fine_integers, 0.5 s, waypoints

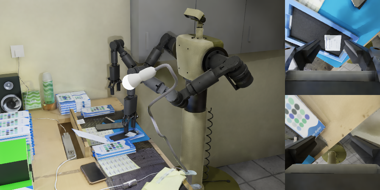R 407 -413 107, 0 1 -100, -69 -72 -1, 78. L 450 40 43, 3 -5 -100, -78 -62 0, 59. Camera 944 1615 855, -32 -88 -34, -94 34 0
40745,-41327,10676,-29060,11611,151,7760,44967,4023,4262,28051,-13495,759,5877

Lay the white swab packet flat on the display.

40745,-41327,10677,-29060,11611,151,7760,44915,3524,2853,27833,-13888,909,6030
